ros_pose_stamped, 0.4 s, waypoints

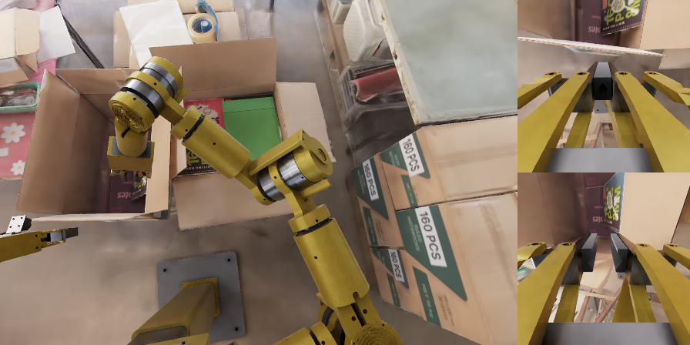R 437 21 436, 1 36 -93, -11 -93 -36, 19. L 308 166 457, 17 -9 -98, -3 -100 9, 0. Camera 228 -247 1139, 24 -11 -96, -15 -99 8
right_pose: {position: {x: 0.4371, y: 0.0214, z: 0.4356}, orientation: {x: -0.981, y: 0.055, z: 0.006, w: 0.186}}
right_gripper: {position: 0.0188}
left_pose: {position: {x: 0.3076, y: 0.1659, z: 0.4567}, orientation: {x: 0.995, y: -0.012, z: 0.085, w: 0.045}}
left_gripper: {position: 0.0000}

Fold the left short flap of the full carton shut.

right_pose: {position: {x: 0.4448, y: 0.0058, z: 0.4353}, orientation: {x: -0.981, y: 0.056, z: 0.006, w: 0.186}}
right_gripper: {position: 0.0153}
left_pose: {position: {x: 0.3091, y: 0.1696, z: 0.4406}, orientation: {x: 0.995, y: -0.012, z: 0.085, w: 0.044}}
